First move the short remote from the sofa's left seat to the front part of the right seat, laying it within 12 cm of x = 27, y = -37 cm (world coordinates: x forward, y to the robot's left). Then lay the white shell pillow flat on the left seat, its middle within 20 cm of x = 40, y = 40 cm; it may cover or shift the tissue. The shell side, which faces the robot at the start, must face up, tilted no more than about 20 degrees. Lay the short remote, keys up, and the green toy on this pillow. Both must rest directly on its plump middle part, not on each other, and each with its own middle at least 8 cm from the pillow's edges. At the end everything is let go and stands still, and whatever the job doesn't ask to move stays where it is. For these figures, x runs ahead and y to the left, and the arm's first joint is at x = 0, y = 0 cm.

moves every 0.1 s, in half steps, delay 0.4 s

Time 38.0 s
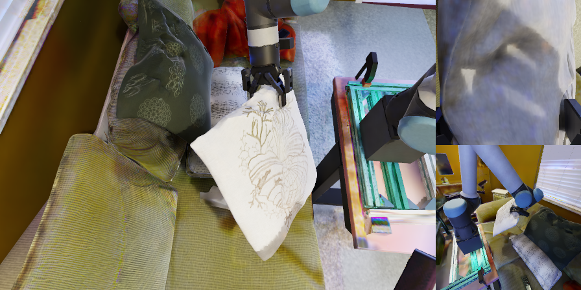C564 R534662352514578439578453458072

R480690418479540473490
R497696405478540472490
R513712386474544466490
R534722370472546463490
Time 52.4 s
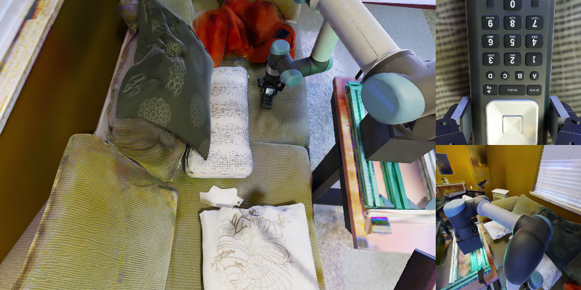C564 R563785462500600500597500476050

hold
R500488500
R500476500
R500464500
R500454500
R499450503
R499446503
R499450503
R499460503
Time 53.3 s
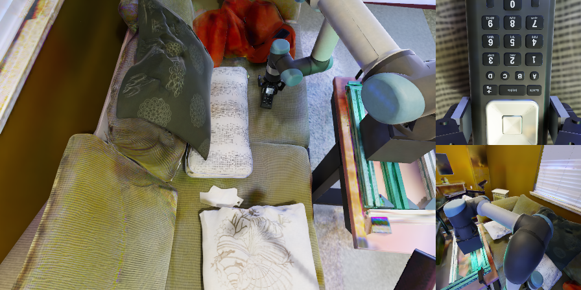C564 R563784461500600499597500476050

R500472500
R500482500
R500488500
R499492503
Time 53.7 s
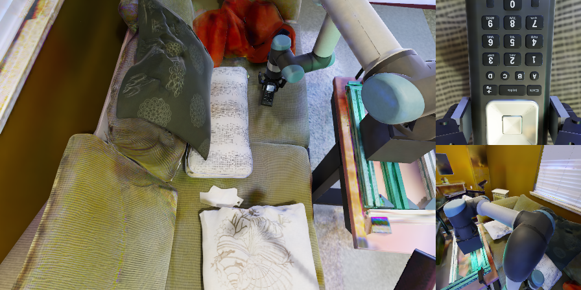C564 R563778461500600500597500476050

R499492503
R499494503
R499496503
R500498500
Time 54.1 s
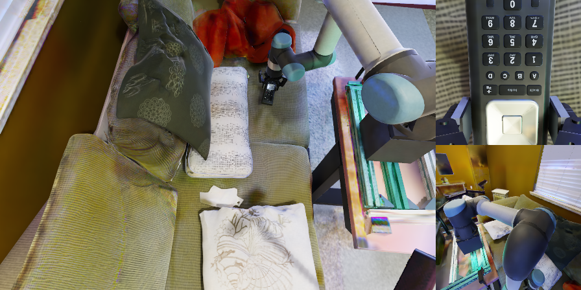C564 R563776461500600499597500476050

hold
hold
hold
hold
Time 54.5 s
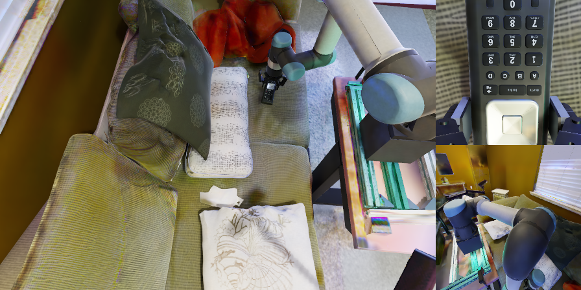C564 R563776462500600500597500476050

R485486483
R447444434496496498490
R402386358490490492490
R368326269487484487490
R389346291488486489490
R420384338492488491490
R432362290492486486490
R448332228491484482490
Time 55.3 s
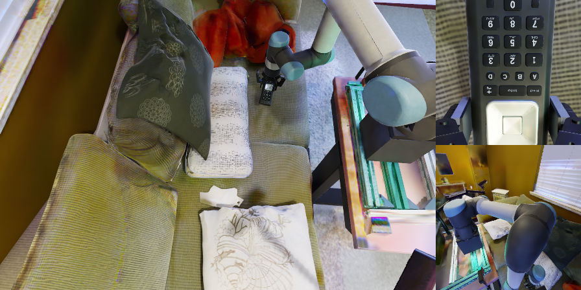C564 R558770455501600498597499478050

R460356263492486484490
R477390316494488487490
R501384297496488486490
R519382288497486483490
